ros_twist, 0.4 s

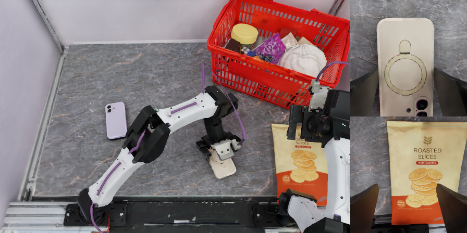R 223 -355 164, 56 -4 -82, -9 -100 -1, 82. L 197 -106 37, -62 -26 -74, -36 93 -3, 75. Camera -163 13 957, 49 3 -87, 1 -100 -3

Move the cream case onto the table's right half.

right_twist: {linear: {x: 0.000, y: 0.000, z: 0.000}, angular: {x: 0.00, y: 0.00, z: 0.00}}
right_gripper: {position: 0.083}
left_twist: {linear: {x: -0.002, y: 0.000, z: -0.003}, angular: {x: 0.00, y: 0.00, z: 0.00}}
left_gripper: {position: 0.058}
